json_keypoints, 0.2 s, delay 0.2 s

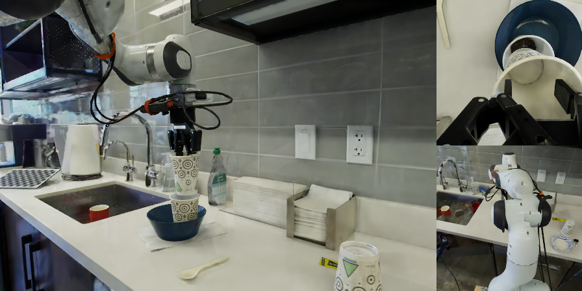R 634 199 219, 2 -2 -100, 13 99 -2, 49. Camera 102 -410 343, 74 67 -10, 67 -74 -2
{"arm": {"points": [632.1, 201.5, 338.5, 629.7, 164.6, 219.3, 638.5, 233.1, 217.9]}}

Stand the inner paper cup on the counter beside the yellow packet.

{"arm": {"points": [630.2, 203.2, 348.5, 626.6, 168.6, 228.5, 634.0, 237.7, 228.5]}}
